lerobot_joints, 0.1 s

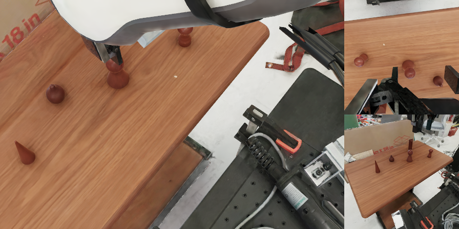R joints 0 3 -1 -129 0 130 2, 515 -9 201, -5 1 -100, 6 100 1, 69. Camera 231 246 819, 26 -30 -92, -76 -65 0
{"j1.pos": -0.1, "j2.pos": 3.2, "j3.pos": -1.1, "j4.pos": -128.9, "j5.pos": 0.0, "j6.pos": 129.7, "j7.pos": 2.1, "grip.pos": 78}

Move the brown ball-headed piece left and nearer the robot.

{"j1.pos": -0.6, "j2.pos": 14.9, "j3.pos": -1.5, "j4.pos": -121.7, "j5.pos": -0.4, "j6.pos": 136.6, "j7.pos": 1.0, "grip.pos": 75}
